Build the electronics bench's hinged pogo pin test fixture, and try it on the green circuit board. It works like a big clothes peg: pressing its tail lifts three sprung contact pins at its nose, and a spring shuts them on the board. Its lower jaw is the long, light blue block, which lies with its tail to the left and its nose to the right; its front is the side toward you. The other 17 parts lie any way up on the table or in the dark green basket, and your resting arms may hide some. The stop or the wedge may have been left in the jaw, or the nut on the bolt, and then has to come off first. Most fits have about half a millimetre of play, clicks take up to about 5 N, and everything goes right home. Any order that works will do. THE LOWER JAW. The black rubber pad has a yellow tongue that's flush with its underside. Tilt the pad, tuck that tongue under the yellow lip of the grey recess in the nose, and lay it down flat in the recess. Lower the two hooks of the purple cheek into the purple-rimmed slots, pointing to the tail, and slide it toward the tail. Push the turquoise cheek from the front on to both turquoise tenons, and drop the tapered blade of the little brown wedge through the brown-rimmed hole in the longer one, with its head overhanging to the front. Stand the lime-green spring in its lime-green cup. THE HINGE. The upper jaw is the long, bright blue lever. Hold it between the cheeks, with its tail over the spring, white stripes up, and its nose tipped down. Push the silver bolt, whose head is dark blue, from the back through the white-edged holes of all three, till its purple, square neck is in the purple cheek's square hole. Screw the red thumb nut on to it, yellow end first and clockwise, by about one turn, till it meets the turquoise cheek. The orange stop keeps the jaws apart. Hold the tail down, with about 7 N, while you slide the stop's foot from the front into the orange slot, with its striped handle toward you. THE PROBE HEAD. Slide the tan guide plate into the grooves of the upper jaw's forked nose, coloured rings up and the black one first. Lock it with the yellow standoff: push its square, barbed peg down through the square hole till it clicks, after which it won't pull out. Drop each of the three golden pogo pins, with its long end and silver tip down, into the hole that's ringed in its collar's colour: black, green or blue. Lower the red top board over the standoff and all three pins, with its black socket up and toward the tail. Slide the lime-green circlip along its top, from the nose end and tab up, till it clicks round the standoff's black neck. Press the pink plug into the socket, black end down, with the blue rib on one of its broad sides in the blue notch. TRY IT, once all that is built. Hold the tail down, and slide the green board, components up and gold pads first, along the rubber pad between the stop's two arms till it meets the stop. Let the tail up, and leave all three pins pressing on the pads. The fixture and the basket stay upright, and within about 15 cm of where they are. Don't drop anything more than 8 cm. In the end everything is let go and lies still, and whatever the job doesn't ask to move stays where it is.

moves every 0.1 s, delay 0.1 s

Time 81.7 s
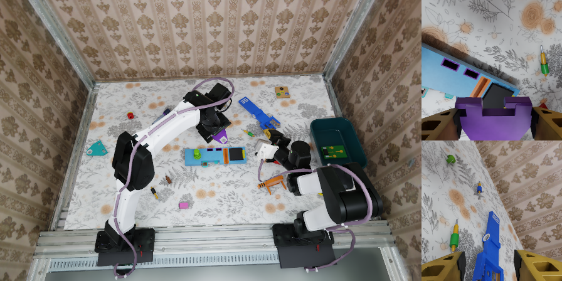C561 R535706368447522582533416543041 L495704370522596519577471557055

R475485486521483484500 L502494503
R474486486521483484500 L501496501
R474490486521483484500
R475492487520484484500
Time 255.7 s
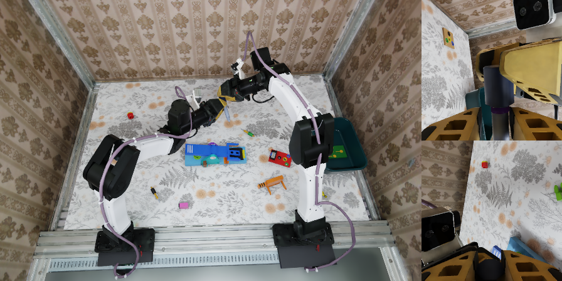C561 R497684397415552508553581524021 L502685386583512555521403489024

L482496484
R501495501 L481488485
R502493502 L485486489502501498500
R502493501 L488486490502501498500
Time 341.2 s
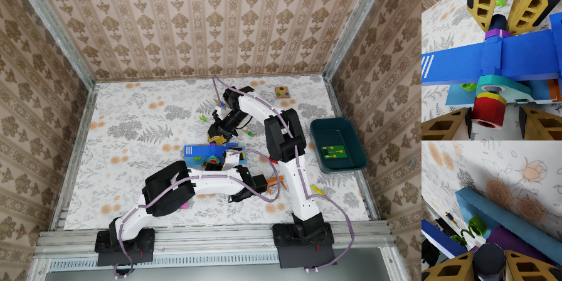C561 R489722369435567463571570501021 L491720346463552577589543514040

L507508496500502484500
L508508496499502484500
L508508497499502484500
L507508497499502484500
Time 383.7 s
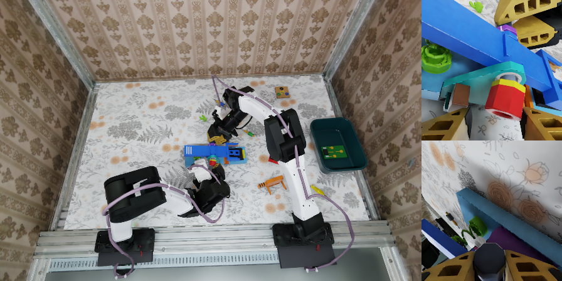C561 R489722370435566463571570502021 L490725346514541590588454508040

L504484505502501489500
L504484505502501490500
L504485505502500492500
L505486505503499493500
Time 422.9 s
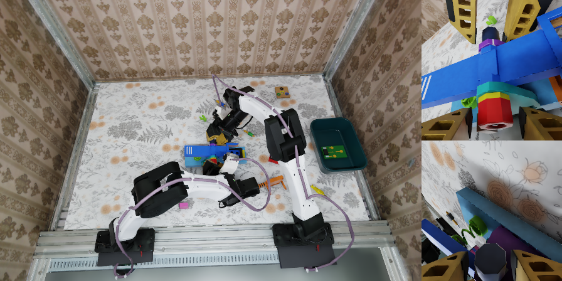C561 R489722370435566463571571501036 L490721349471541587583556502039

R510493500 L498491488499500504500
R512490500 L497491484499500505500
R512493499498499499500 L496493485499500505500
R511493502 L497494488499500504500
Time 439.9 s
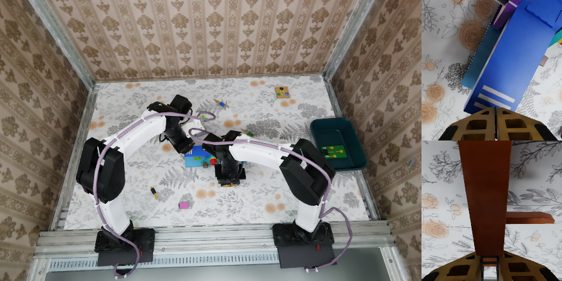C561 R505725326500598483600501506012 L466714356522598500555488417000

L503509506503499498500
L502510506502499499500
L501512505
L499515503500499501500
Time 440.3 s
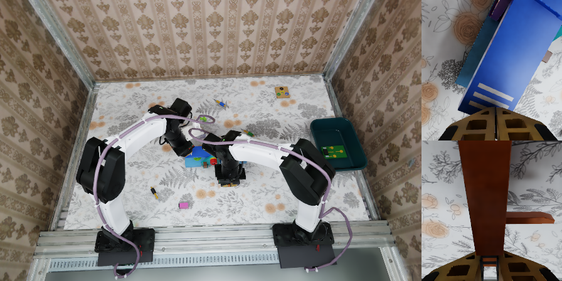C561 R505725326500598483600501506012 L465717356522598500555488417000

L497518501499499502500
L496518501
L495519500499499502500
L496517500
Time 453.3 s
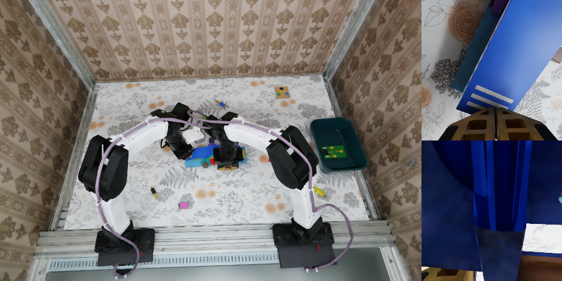C561 R505726342502598482600498505023 L465722355521598500555488417000

R495500514516500502500 L491521494496499505500
R494497516522500502500 L491521494496499505500
R493494517527501503500 L491521494496499505500
R492492517529500504500 L491521494496499505500
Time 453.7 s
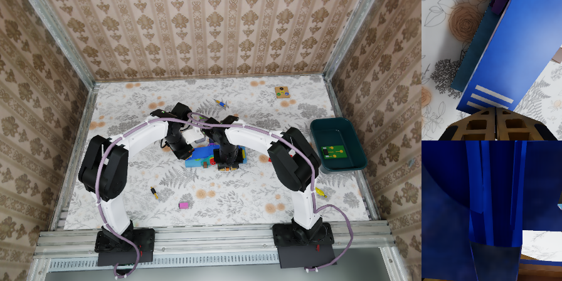C561 R505729343503600492600497505022 L465722355521598499555488417000

R491487516529500505500 L491521494496499505500
R490485512526500505500 L491520494496499505500
R491484508523500505500 L491520494496499505500
R491484506518500505500 L491520495496499505500
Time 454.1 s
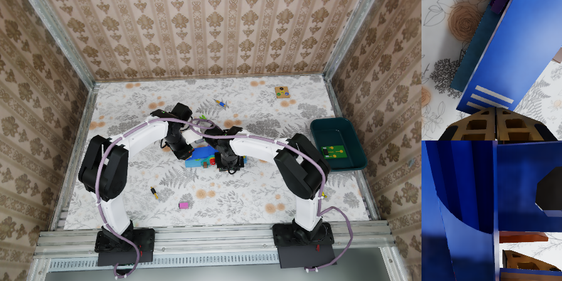C561 R506730345502599512600498505022 L465722355521598499555488417000

R491484505517500505500 L491520495496499505500
R490484505519500505500 L491520494496499505500
R492485501517500504500 L491520494496499505500
R493485498515500504500 L491520494496499505500
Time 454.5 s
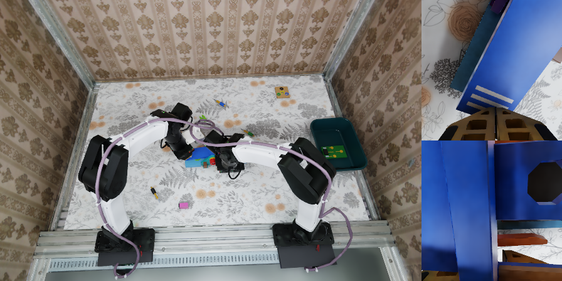C561 R506731345501597523600497506022 L465722355521598499555488417000

R494485496512500504500 L491520495496499505500
R495485496511499504500 L491520495496499505500
R495485497509499504500 L491520495496499505500
R495485497507500504500 L491520494496499505500
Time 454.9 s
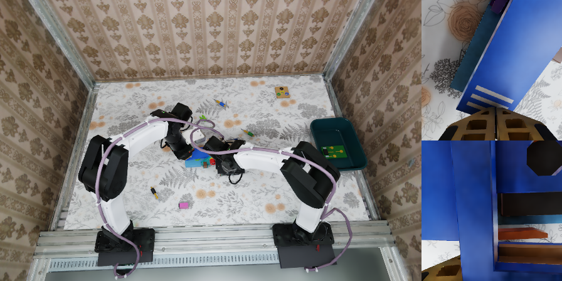C561 R506731345500596529600498506022 L465722355521598499555488417000

R495485498506500503500 L491520494496499505500
R495485498506500503500 L491520495496499505500
R495485498506500503500 L491520495496499505500
R495485498506500503500 L491520495496499505500
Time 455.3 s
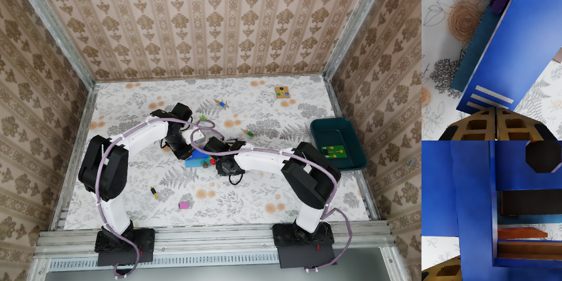C561 R506730345500596530600498506022 L465722355521598499555488417000

R495486498505500503500 L491520495496499505500
R496491499503500502500 L491520495496499505500
R498497500 L491520494496499505500
L491520494496499505500
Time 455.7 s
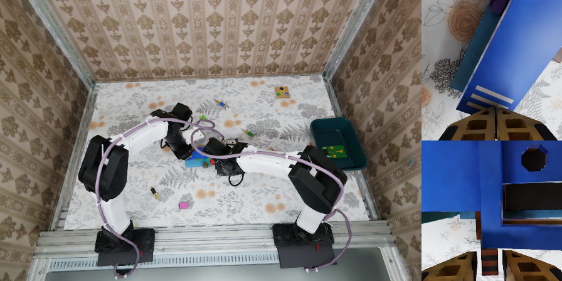C561 R505727344498594534600500506022 L465722355521598499555488417000

L491520494496499505500
L491520495496499505500
R499501500499500500486 L491520494496499505500
R499501499499500500486 L491520495496499505500
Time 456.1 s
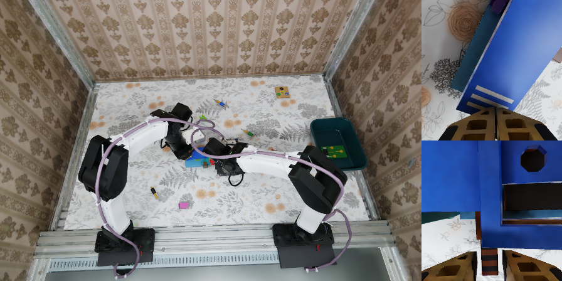C561 R505727344498594534600500506015 L465722355521598499555488417000

R499501499499500500493 L491520495496499505500
L491520495496499505500
L491520494496499505500
L491520495496499505500
R500501499499500500505 L491520495496499505500
L491520495496499505500
L491520494496499505500
L491520494496499505500
L491520495496499505500
L491520494496499505500
L491520495496499505500
L491520495496499505500
R500500503500500500508 L491520495496499505500
R500500505 L491520495496499505500
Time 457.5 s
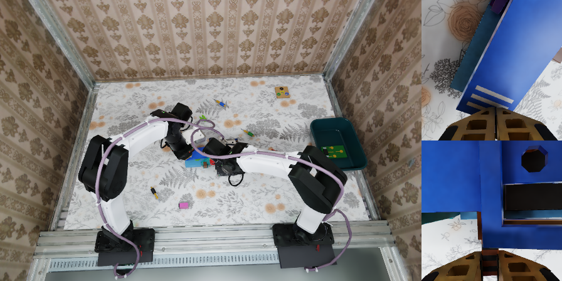C561 R505727344498594534600500506012 L465722355521598499555488417000

R500500507 L491520495496499505500
R499500509501499501500 L491520495496499505500
R498499511 L491520495496499505500
R498499513502500500500 L491520495496499505500
R498499513 L491520495496499505500
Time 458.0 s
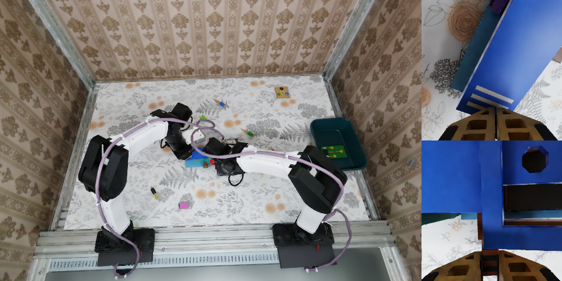C561 R505727345498594533600501505012 L465722355521598499555488417000

R499499511 L491520495496499505500
R499499510 L491520494496499505500
R499499510 L491520494496499505500
R499499510 L491520495496499505500
R499499510 L491520495496499505500
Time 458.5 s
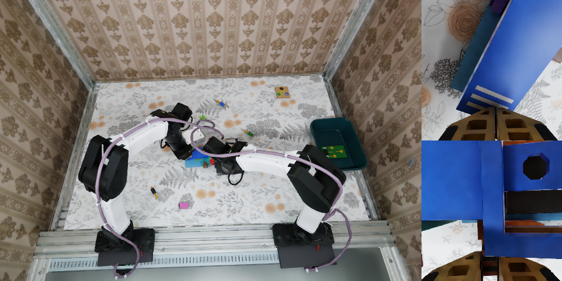C561 R505727345498594533600501505012 L465722355521598499555488417000

R499499509 L491520495496499505500
R499499507 L491520495496499505500
R500499505 L491520495496499505500
R499499505 L491520495496499505500
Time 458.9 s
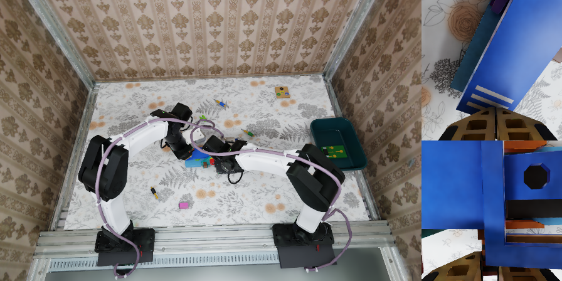C561 R505727346498594533600500506012 L465722355521598499555488417000

R499499505 L491520495496499505500
R499499505 L491520495496499505500
R502500501500500499504 L491520495496499505500
R505500496498500498500 L491520494496499505500
R505500496499500498514 L491520495496499505500
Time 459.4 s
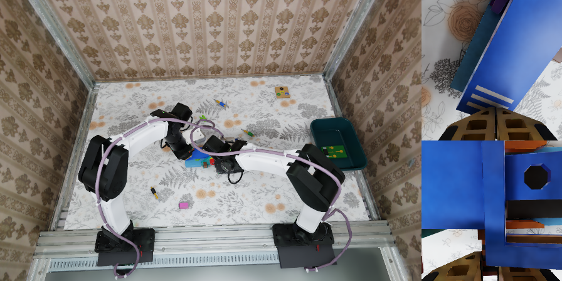C561 R505727346498594533600500506012 L465722355521598499555488417000

R505500496499500498514 L491520495496499505500
R505500496499500498509 L491520494496499505500
R504500497 L491520495496499505500
R505494492498500498500 L491520495496499505500
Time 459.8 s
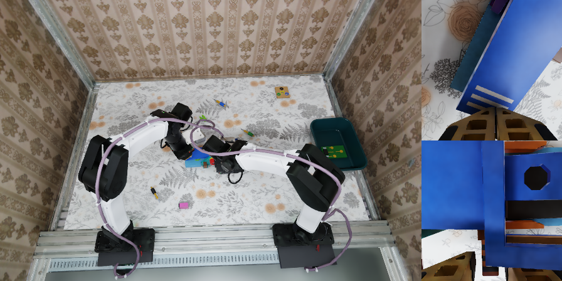C561 R504727346498594534600500506025 L465722355521598499555488417000

R506487488498501497500 L491520495496499505500
R502480488499500499500 L491520494496499505500
R499474489500500501500 L491520494496499505500
R499476490 L491520495496499505500
R500480490 L491520494496499505500
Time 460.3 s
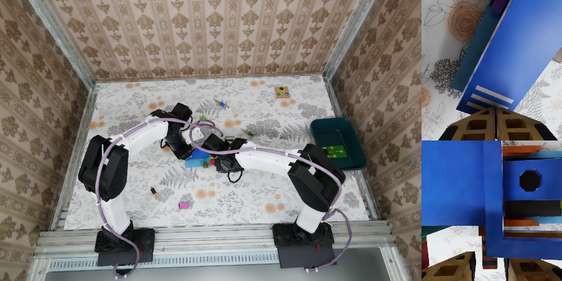C561 R504723346498594533600499506025 L465722355521598499555488417000

R501486490 L491520495496499505500
R502490490 L491520494496499505500
R502490490 L491520494496499505500
R501490490 L491520494496499505500
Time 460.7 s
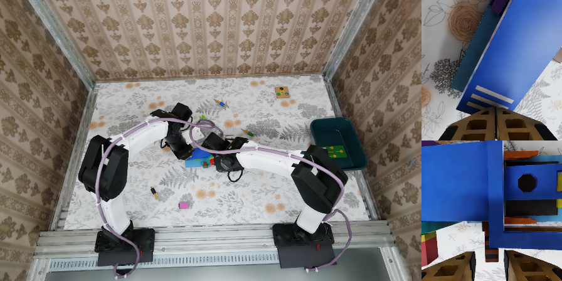C561 R504722346498594533600499507025 L465722355521598499555488417000

R501491492 L491520495496499505500
R501495495 L491520495496499505500
R502499497 L491520495496499505500
R502501498 L491520494496499505500
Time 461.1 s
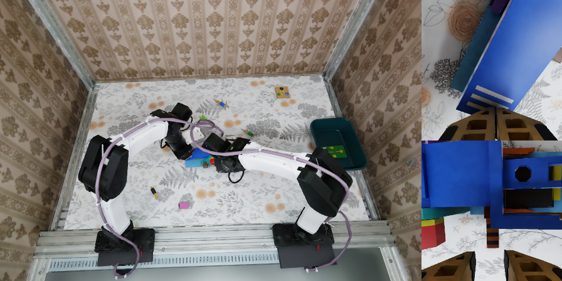C561 R505720344498594533600500506025 L465722355521598499555488417000

L491520495496499505500
L491520495496499505500
L491520495496499505500
L494512496497499503500
L497504497499500501500
L500499500500499499500
L502495502501499498500
L503492504502499497500
L504489506502499496500
L504486506502499496500
L504484505502499496500
L504480506502499496500
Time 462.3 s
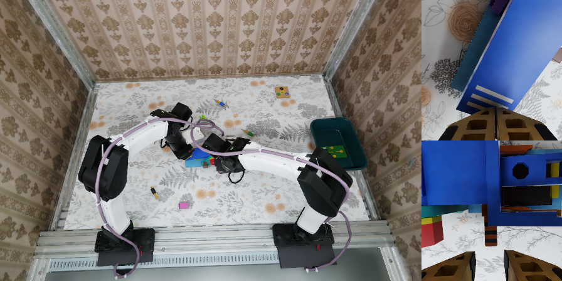C561 R505719344498594533600500506025 L465721355521598499555488417000

L504477507503499496500
L503475505502499497500
L501475503501499497500
L502472505503499497500
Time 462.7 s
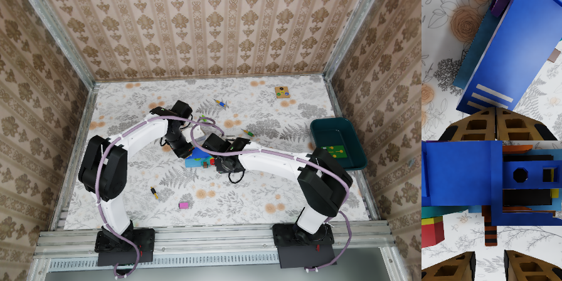C561 R505719344498594533600500506025 L465719355521598499555487417000

L503469507504499496500
L503472507504499496500
L504474508505499496500
L503478506505499496500
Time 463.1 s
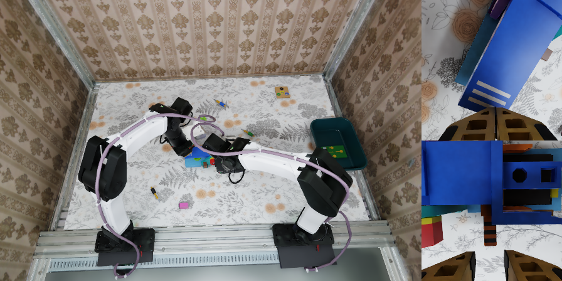C561 R505720344498594533600500506025 L465716356520598498555487417000

L503480506505499496500
L503480507505499496500
L503480507505499496500
L503480507505499496500
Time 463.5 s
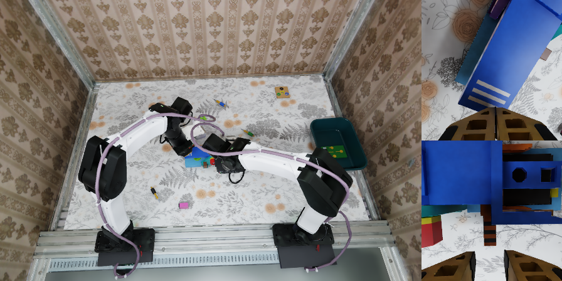C561 R505720344498594533600500506025 L465715356521598499555487417000

L502484505504499496500
L501490503502499497500
L501498500
hold
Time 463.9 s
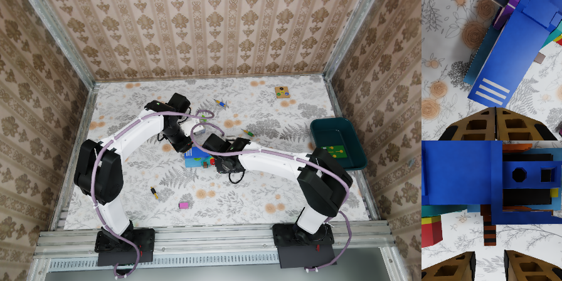C561 R505720344498594533600500506025 L466710357524597503555489417000

L501502500
L501502500
L500502500
L500502500
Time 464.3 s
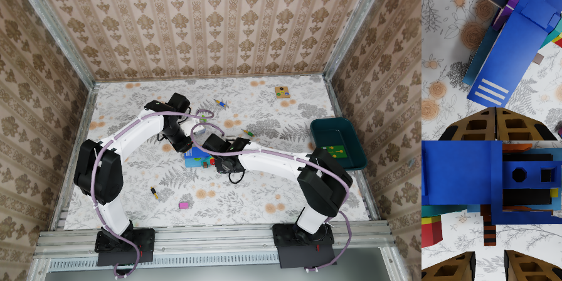C561 R505720344498594533600500506025 L466710357524597503555488417000

L500502500
L500502500
L500502500
L500502500
L500502500
L500502500
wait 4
R505489510504498500540 L503492506506499495500
R511478519507496500540 L506482511512498489500
R517472530510496501540 L501477508515497486500
R524473538511497502520 L497472506517496485500
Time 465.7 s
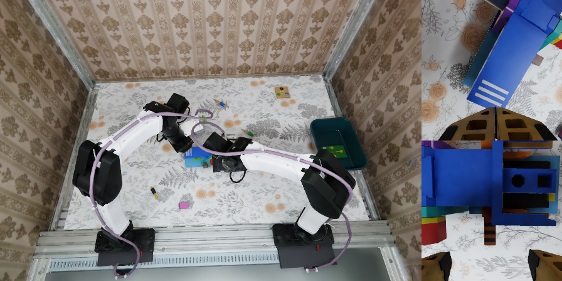C561 R506715346495593537600501509074 L466709357529596507555489417000

R524478539511498502510 L496471505517496485500
R523484540511497502500 L494476503516497486500
R522488541511497502500 L491482500515497486500
R523489543511497502500 L488484498514497486500
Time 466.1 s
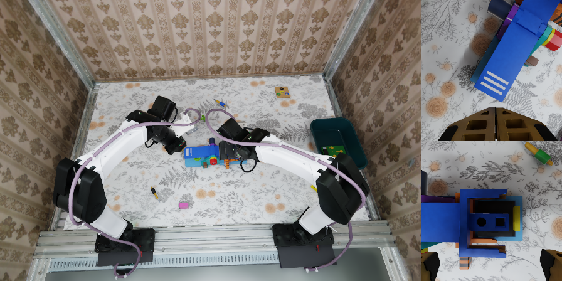C561 R515710357495589545600502508083 L461703355539590520558493419000

R523491543511497503500 L488484498515497486500
R522491543510496503500 L488484498516497486500
R521492543510496504500 L488485497517498487500
R511492533509495504500 L494487501514499490500
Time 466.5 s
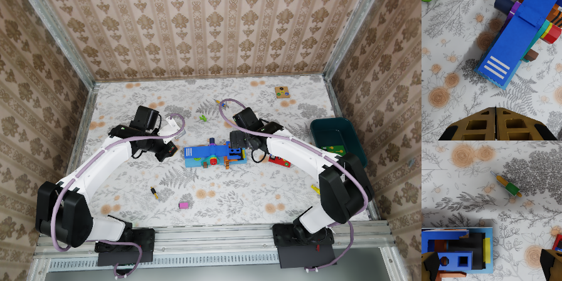C561 R526709368496586551600501506083 L455702351546583530562494422000

R511495533508495504500 L494488502513499491500
R513498535508495503500 L492491502513499491500
R522499542509497503500 L486494497513498491500
R515501534507497502500 L492492500513499493500
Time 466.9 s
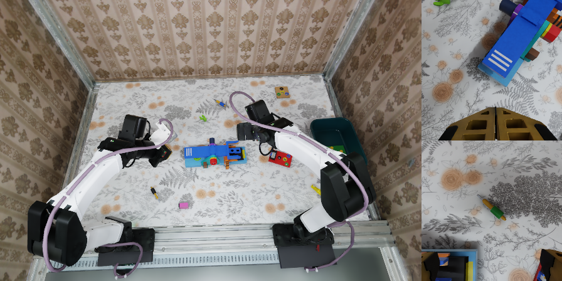C561 R533706376495582557600502507083 L450702349550578537565494425000

R513506534506496502500 L496489502513500494500
R514509537506496502500 L497491503513500494500
R522509543507497502500 L493493502512499494500
R516506536506497502500 L496492503511500495500
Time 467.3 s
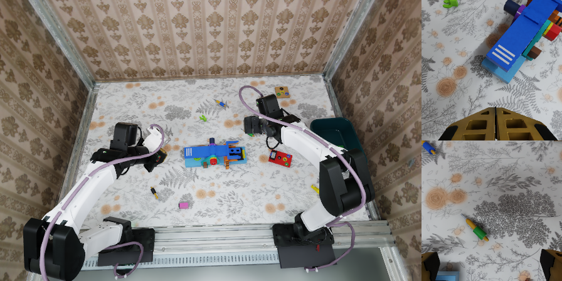C561 R540709384496580560600501506083 L447702347552573543568495426000

R514502538508496502500 L497492503510500496500
R513500543509496502500 L497495502510500497500
R521501550510497503500 L495498500509499498500
R515498543509497503500 L497496502508499498500
